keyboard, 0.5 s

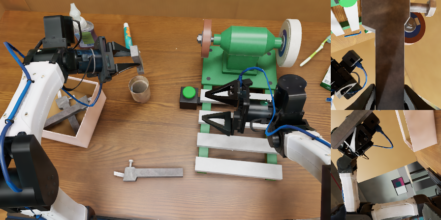R 66 632 296, -99 4 13, -1 94 -34, 75. L -114 595 420, 87 40 30, -13 -39 91, 25. Camera 846, -5 91 42, 100 6 0

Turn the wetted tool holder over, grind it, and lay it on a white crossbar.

R> x1 L> d27 f19 s44 i18 e8 l5 x25
